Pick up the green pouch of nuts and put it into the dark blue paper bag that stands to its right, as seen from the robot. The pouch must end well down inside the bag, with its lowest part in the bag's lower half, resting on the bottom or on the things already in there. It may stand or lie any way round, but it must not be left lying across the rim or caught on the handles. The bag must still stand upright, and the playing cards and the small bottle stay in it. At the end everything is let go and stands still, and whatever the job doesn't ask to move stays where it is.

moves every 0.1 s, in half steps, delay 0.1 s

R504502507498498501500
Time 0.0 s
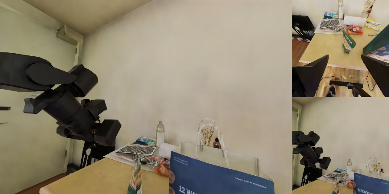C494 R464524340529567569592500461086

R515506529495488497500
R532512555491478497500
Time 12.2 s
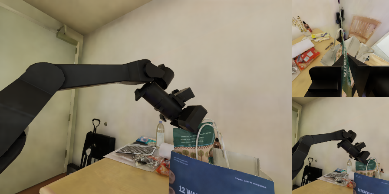C494 R538513335577562514519500402008

R508530504498502507492
R508530504497502505492
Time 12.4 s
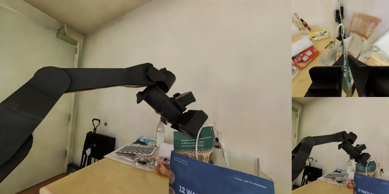C494 R538516335575564513518499402008

R508530504495504506492
R505518503
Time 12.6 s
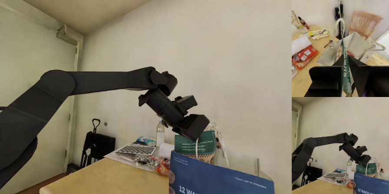C494 R539520336574566512517498401008

R503514501499502504492
R502518499
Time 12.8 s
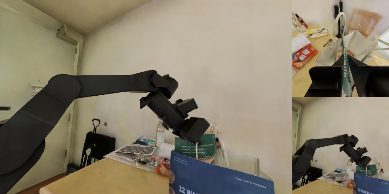C494 R539521336573567510516497401008

R504522501499502504492
R504522501
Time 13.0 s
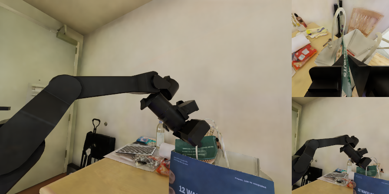C494 R540523336572568510515498401008

R503514501499502503492
R503514501497502503492
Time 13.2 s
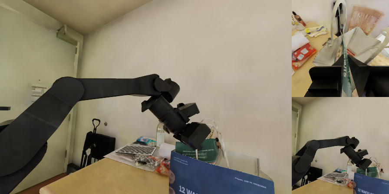C494 R540525336572569509515497401008

R503512501
R502512499499502503492
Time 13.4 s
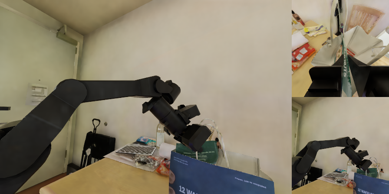C494 R540526336571570508514497401008

R502512499
R502510499499502503492
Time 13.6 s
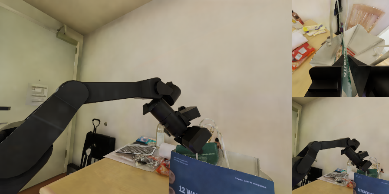C494 R541528336571570507514496401008

R501510502
R503510501
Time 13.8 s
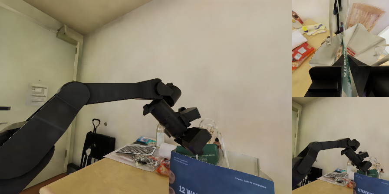C494 R541529336570571507514496401008

R502510499499502503492
R502510499
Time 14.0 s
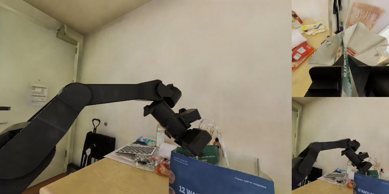C494 R541530336570571507513496401008

R500508500
R502510499499502503493
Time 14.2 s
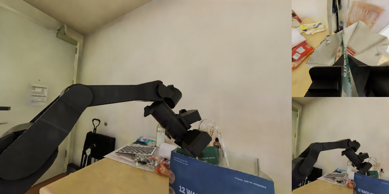C494 R541530336569572506513496401008

R502510499
R502508499
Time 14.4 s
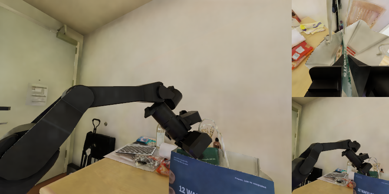C494 R541531336569572505513495401008

R503510501501500502492
R502506499
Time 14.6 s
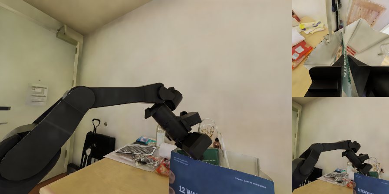C494 R541532337568573505512495401008

hold
hold
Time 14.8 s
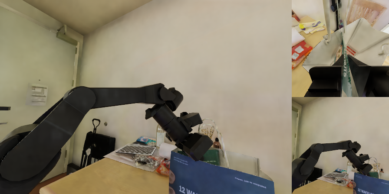C494 R541533336568573505512496401008

hold
hold
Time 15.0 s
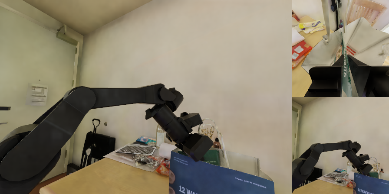C494 R541533336568573505512496401008

hold
R500500500500502500518
R500500500498500501518
R500500500500500500516
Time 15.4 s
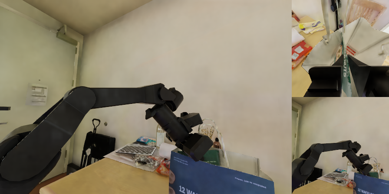C494 R542532336568573505512496401018

hold
R500504500
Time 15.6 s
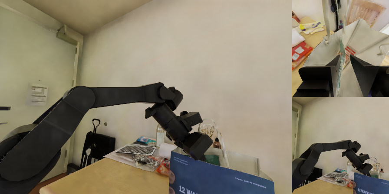C494 R541532336568573505512496401026

hold
hold
